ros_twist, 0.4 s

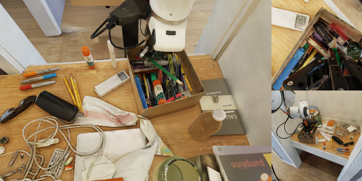R 581 85 115, -15 -13 -98, -76 65 3, 8. Camera 928 43 553, -45 0 -89, -1 100 0

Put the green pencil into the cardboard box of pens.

twist: {linear: {x: 0.001, y: 0.000, z: -0.027}, angular: {x: 0.00, y: 0.01, z: 0.02}}
gripper: {position: 0.000}
